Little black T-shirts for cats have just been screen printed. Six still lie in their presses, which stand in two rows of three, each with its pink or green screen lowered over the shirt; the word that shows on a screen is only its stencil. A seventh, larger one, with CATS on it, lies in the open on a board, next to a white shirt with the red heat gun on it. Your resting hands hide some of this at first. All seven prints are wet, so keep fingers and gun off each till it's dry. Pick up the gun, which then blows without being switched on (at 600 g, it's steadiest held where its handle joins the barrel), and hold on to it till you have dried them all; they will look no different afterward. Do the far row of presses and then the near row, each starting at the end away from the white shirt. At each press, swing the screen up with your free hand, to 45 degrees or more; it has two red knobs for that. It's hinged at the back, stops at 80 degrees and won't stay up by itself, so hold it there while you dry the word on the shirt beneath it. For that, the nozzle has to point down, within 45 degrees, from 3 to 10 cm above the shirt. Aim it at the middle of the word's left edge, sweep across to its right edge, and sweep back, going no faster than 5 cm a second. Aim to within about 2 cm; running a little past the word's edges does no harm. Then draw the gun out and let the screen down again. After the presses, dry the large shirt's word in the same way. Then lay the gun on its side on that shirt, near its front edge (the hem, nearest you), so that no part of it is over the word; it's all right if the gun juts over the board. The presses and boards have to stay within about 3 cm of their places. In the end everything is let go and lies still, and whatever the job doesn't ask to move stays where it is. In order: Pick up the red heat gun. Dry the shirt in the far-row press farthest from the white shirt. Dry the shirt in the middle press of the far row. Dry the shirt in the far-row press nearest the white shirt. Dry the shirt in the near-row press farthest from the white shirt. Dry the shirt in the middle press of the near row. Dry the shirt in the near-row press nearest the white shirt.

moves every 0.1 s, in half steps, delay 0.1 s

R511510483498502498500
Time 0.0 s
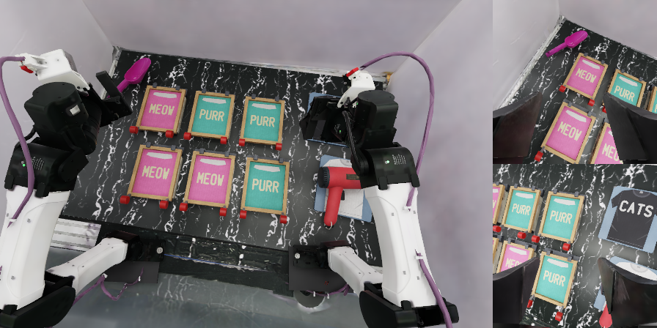C572 R547648327478559577597520512087 L414632332472538588594494533087

R520520467498502496500
R533532444496504494500
R545530430500504492500
R546524426502504490500
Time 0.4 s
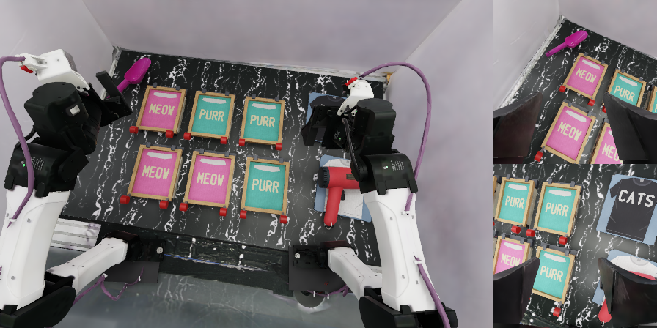C572 R549653324479563575597520510087 L414632332472539588594494533087

R544528426500502490500
R541534430497502488500
R543542430495500488500
R541548430493500488500
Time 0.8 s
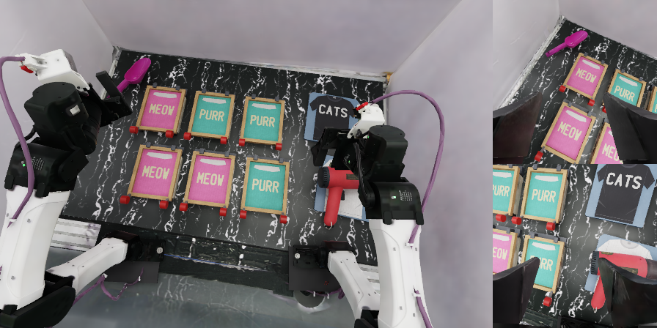C572 R557658311485564575599516506087 L414632332472539588594494533087

R541548430494500490500
R539550430494500490500
R524534451496498492500
R524538451496496492500
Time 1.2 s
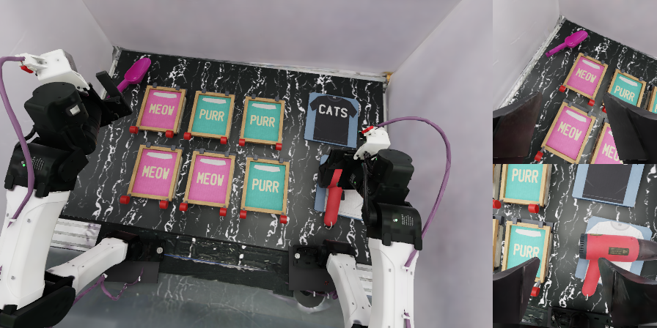C572 R563665302490567574599512502087 L414632332472539588594494533087

R524542451496496492500
R533556440494498490500
R524538453496498492500
R518540457496494492500
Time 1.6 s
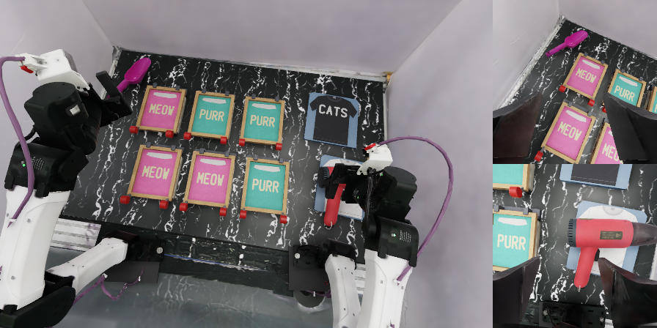C572 R569673293496569572600508498087 L414632332472539588594494533087

R518548459494494492500
R524562453492496492500
R518550461494496494500
R509540474496494494500
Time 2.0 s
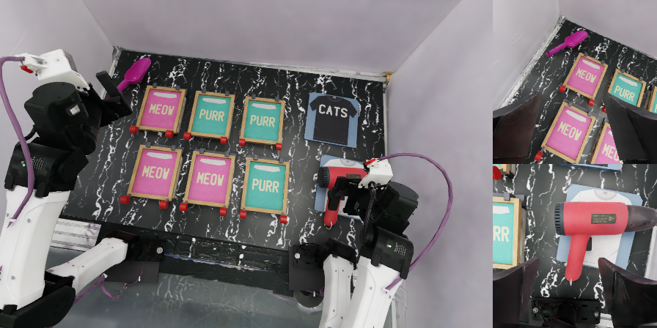C572 R573680286500571570600504496087 L414632332472539588594494533087

R503536486498492496500
R502538490498494496500
R504532494500496496500
R506522500502496496500
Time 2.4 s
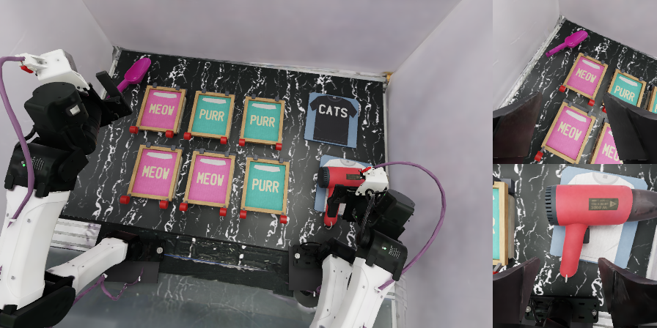C572 R574687282500574568600503496087 L414632332472539588594494533087

R508514504504496494500
R510510506506498494500
R508510508506496494500
R510510508506498494500
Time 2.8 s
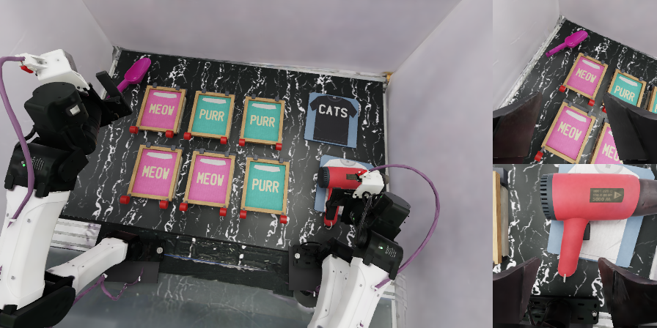C572 R575691281500575566600502497087 L414632332472539588594494533087

R510508508506498494500
R508502510506498496500
R508496510508498496500
R507492512508498496500
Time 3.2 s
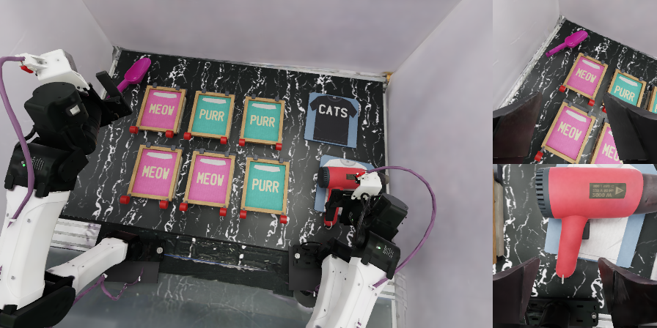C572 R575694280501575566600501497087 L414632332472539588594494533087

R504494510508498496500
R502492510508498496500
R502494510506498498500
R502494510
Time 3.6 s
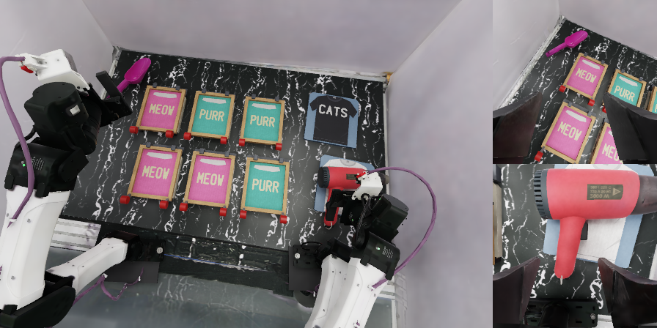C572 R576694281502574567600500496087 L414632332472539588594494533087

R502496508
R500498504
hold
hold
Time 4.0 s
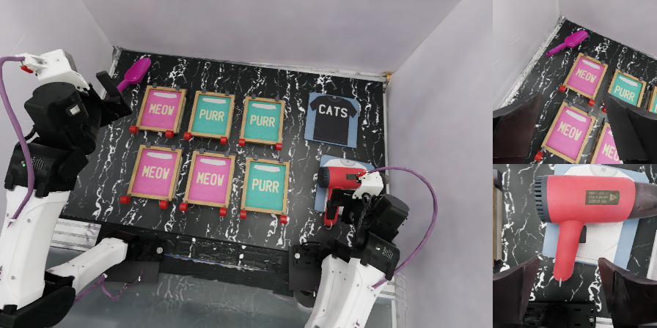C572 R576693282502573568600500497087 L414632332472539588594494533087

hold
hold
hold
hold
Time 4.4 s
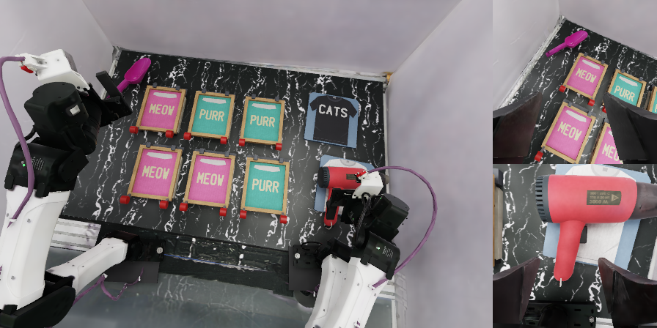C572 R576693282502573568600500498087 L414632332472539588594494533087

R502514504
R502528508
R503554520
R503570528
R503552528
R510540536506502496500
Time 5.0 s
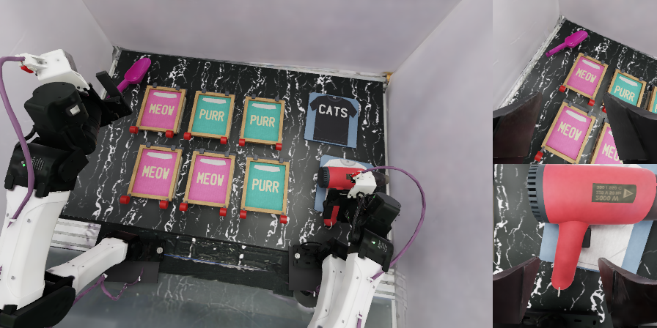C572 R575702283499575566600502500087 L414632332472539588594494533087

R514526541508504494500
R514530541508506496500
R512528533506506498500
R514514535508508496500
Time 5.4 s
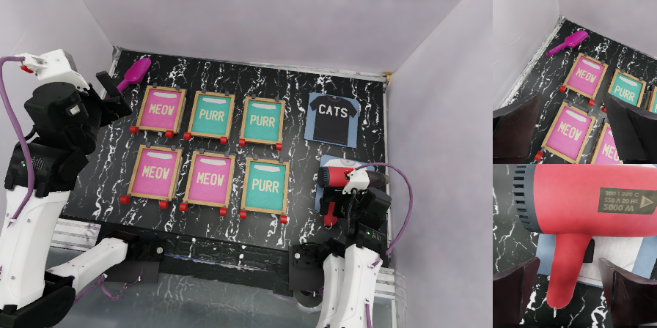C572 R575709287498575566600502501087 L414632332472539588594494533087

R512500535508506496500
R510496536508506496500
R507496530506506496500
R509494528506506496500
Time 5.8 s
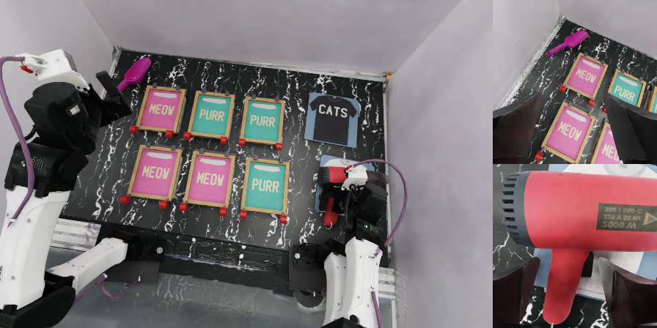C572 R576711291498575566600501501087 L414632332472539588594494533087

R507490526504506498500
R507486526504506498500
R507482522504506498460
R507478520506506496460
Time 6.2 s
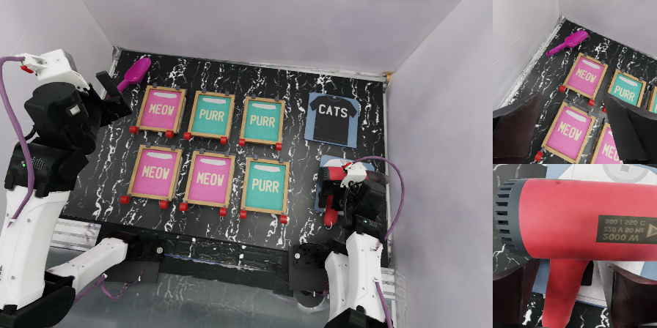C572 R576712293498576565600502501081 L414632332472539588594494533087

R507480516506506498460
R505480514506504498479
R505480514506504498479
R505480514506504498480
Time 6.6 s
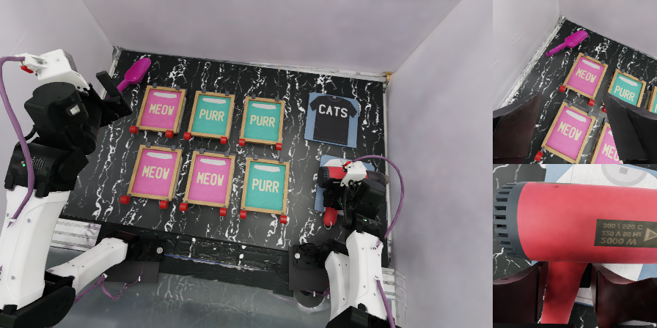C572 R576712293499576565600501500055 L414632332472539588594494533087

R505480514506504498490
R507480514506504498490
R507482514506502498490
R507482514508502498490
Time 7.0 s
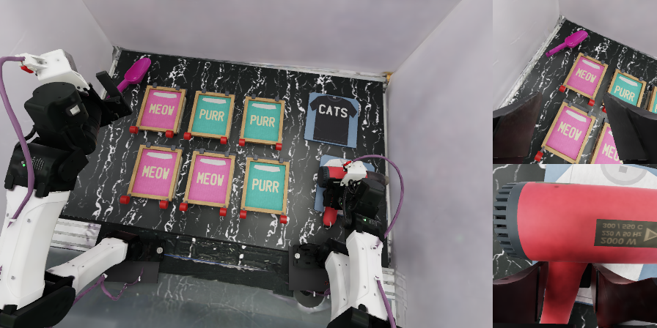C572 R576712293500576565600502499055 L414632332472539588594494533087

R507484514508500496490
R507484514508498496490
R507484514508498496490
R507486514508498496490
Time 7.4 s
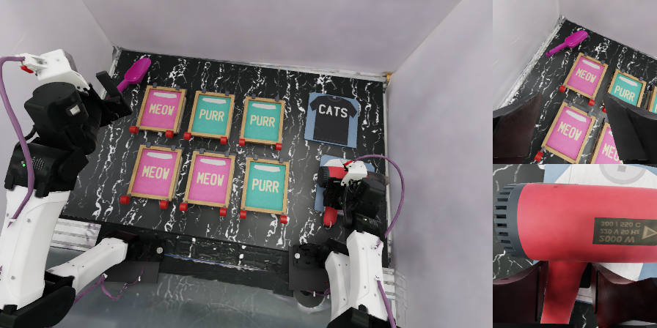C572 R576712293500576565600502497055 L414632332472539588594494533087

R507488512508498496490
R505488512508498496490
R505490512506498496490
R504492510506498496490
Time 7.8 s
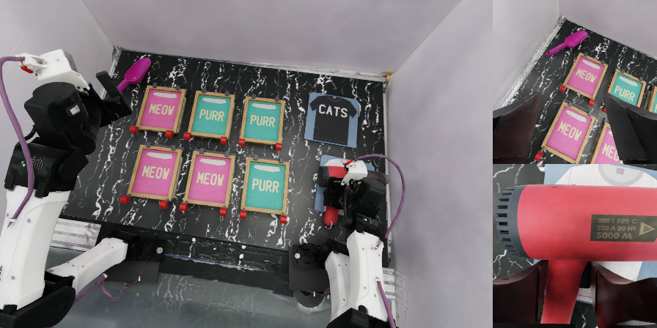C572 R576711293500576565600502497055 L414632332472539588594494533087

R504492510506498496490
R504494508
R502496506
hold
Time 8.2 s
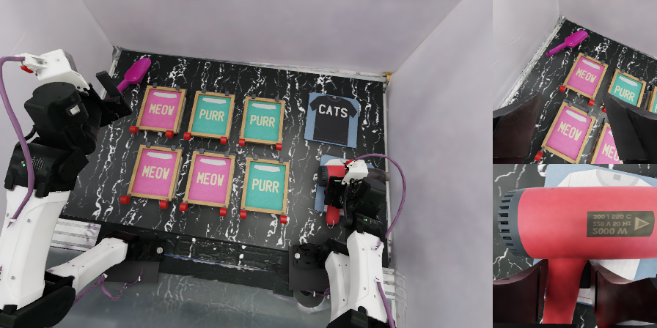C572 R577710294501574567600501498054 L414632332472539588594494533087

hold
hold
hold
hold
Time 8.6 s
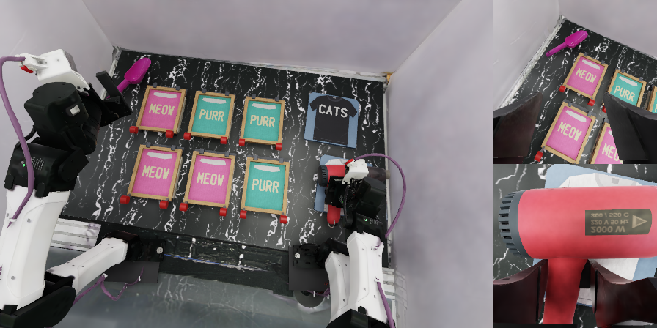C572 R577710295501574568600500498053 L414632332472539588594494533087

hold
R498472500504500500490
R498442504510500500490
R498440504510500500490
R497426514516500501490
R489426517516500503490
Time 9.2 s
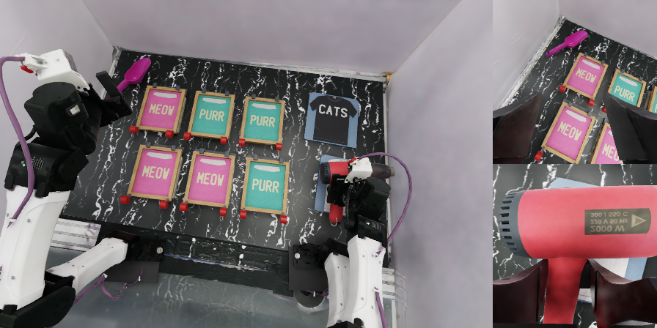C572 R578703297503569572600498498053 L414632332472539588594494533087

R483424517516500505490
R483434515514500507490
R477428523516498509490
R473424529517496511490
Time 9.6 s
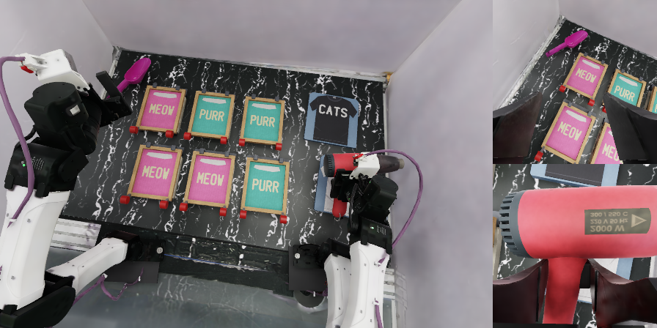C572 R577692300504562579600496498053 L414632332472539588594494533087

R469430528513496513490
R462428534513492515490
R456430538511490517490
R446438539507486522490
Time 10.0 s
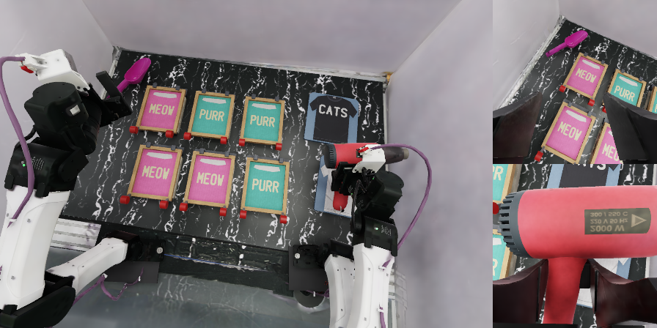C572 R574681304500555583600498501053 L414632332472539588594494533087

R440442537505484524490
R436448535503482526490
R431452531501482526490
R427456530499480528490
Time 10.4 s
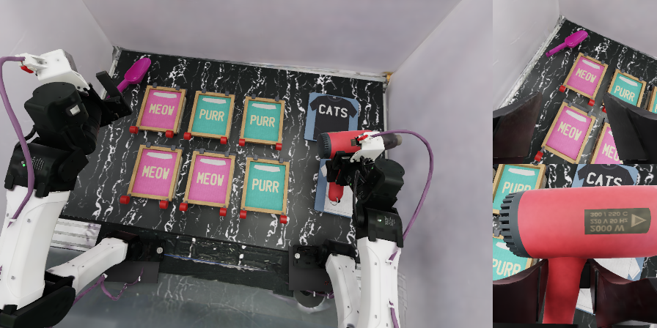C572 R566673310489553584599506509053 L414632332472539588594494533087

R423458528497480528490
R423460526495478528490
R421462524493478528490
R419464520491478528490
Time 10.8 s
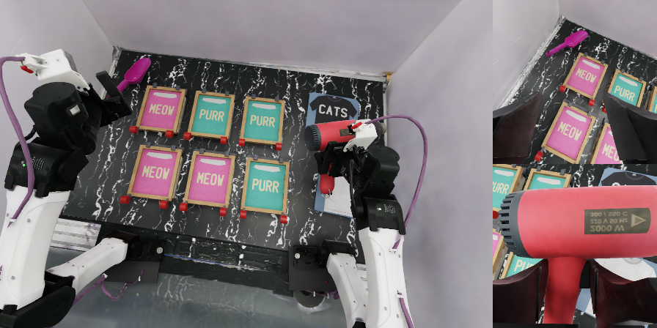C572 R558669314478552582597514517053 L414632332472539588594494533087

R415466518491478528490
R413468514489476529490
R412468512489476529490
R412468512489476529490
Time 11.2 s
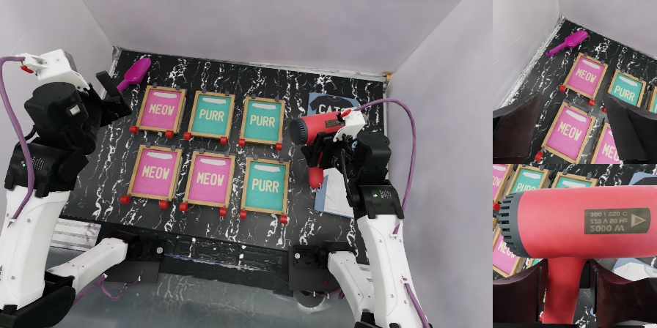C572 R546665317462552576592526528053 L414632332472539588594494533087

R410466510487476529490
R408464508487476529490
R406462507487476529490
R406462503487476529490
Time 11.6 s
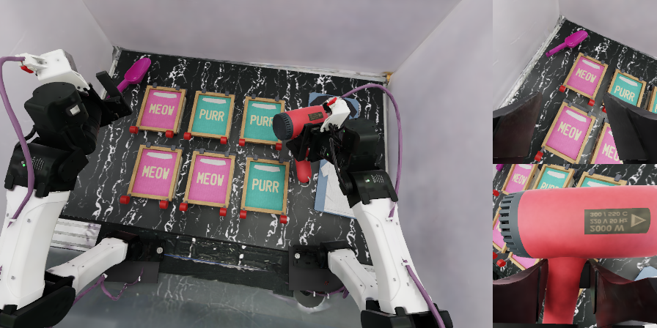C572 R534662320450552569586536536053 L414632332472539588594494533087

R406462503487474529490
R406462503487474529490 L496512502498502500461
R404460503487474529490 L492522504498504500461
R408458498489476527490 L484550509494510500472
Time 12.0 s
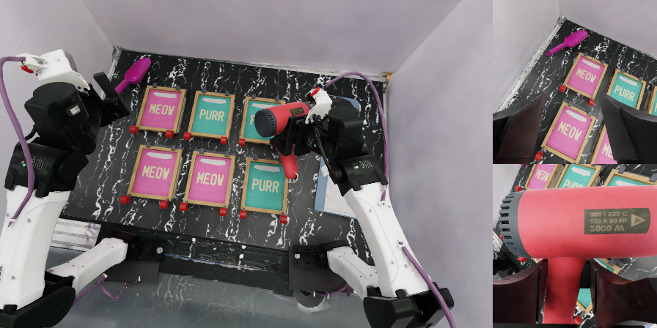C572 R523660321439552561579545541053 L414632332472539588594494532076

R410456498491476526490 L477564513494514500500
R426456498495480524490 L481548513498514500500
R428456497495480524490 L487544519502518500500
R426458498493480524490 L489542523504522500500
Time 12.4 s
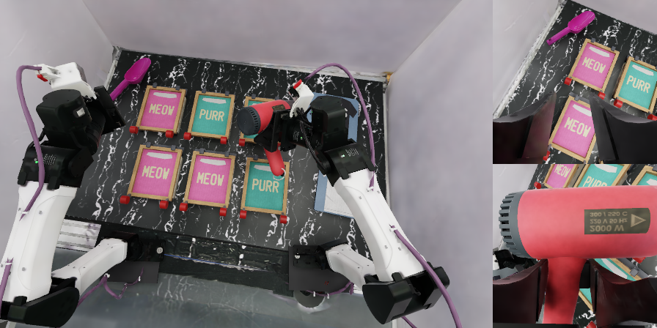C572 R511657321430550551571554545053 L410646332475548584595497530048

R432460497493482522490 L489538521506520500500
R428460495493480522490 L487542523504520500500
R428458492493480522490 L493544526504522500500
R431458491495480520490 L493542528504520500500
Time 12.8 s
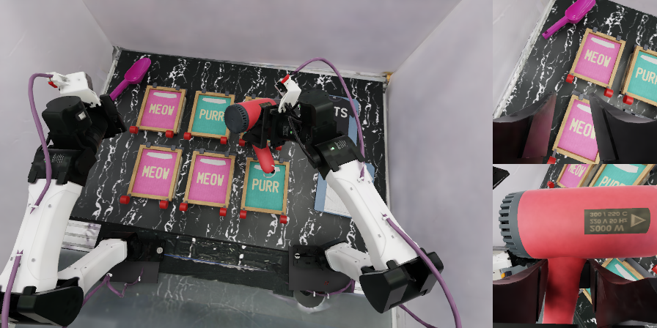C572 R503655321424548544565560547053 L407657334481552584597498523048

R427458490495480522490 L491552528500520502500
R427458490493478522490 L492560532498522502500
R433460489493480520490 L492558532498520502500
R431458489493480520490 L492564532498520502500
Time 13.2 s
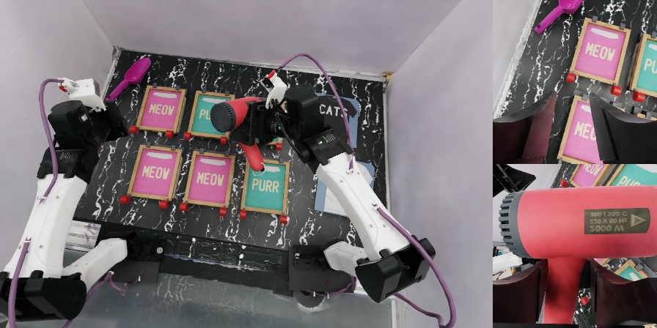C572 R494653321419545538559565548053 L405668336487556582599499516048

R431458487493480520490 L494564534498522502500
R435458485493480520490 L494556532500520502500
R433458485493480520490 L492560534500520502500
R433458483493480520490 L494562534500522502500
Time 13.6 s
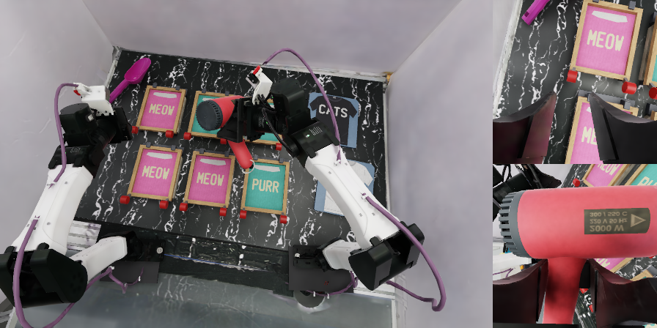C572 R486651321415542531553569549053 L403681338494561579600500508048

R439460485493482520490 L494556534500520502500
R443460483495482518490 L496558534500520502500
R451462484495484518490 L500550532500518502500
R455462486497486516490 L499542530502516502500
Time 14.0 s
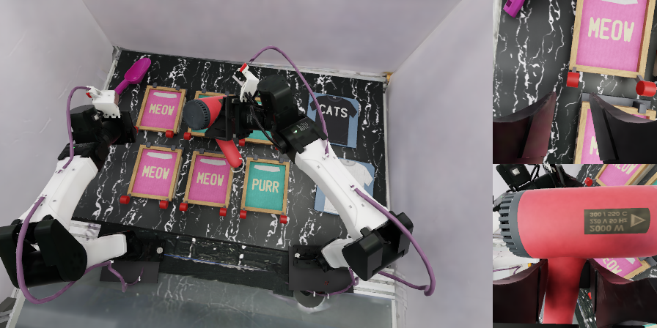C572 R478650321412540525547573550053 L402693341500566575600500500048

R461462486497486516490 L499534528502514502500
R467466486497488514490 L497522524504512502500
R471466485497488512490 L497518520504510500500
R473468487499488512490 L499514518506508500500
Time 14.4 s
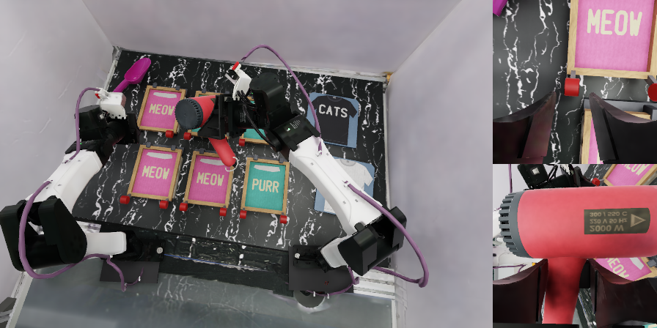C572 R474649320410538523544575549053 L402700344503568573600501495048

R473468487499488512490 L499512518504508500500
R475470485499488512490 L501512516504508500500
R475472485496488510490 L501514514502506500500
R475470485498488510490 L499512516504506500500
